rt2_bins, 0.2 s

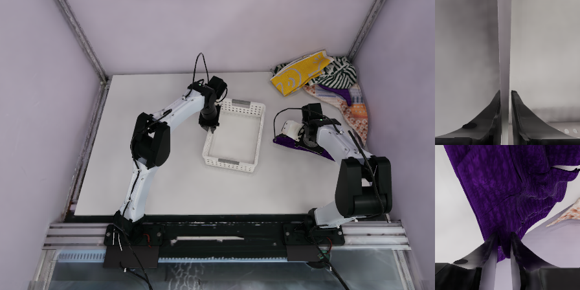R 302 -360 86, 33 -20 -92, 83 -41 39, 9. L 406 44 58, 24 -9 -97, -19 -98 4, 6. Camera -182 -7 953, 50 2 -87, 0 -100 -3

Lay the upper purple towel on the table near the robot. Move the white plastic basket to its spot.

0 115 128 116 128 126 138 255 128 128 128 129 128 128 255
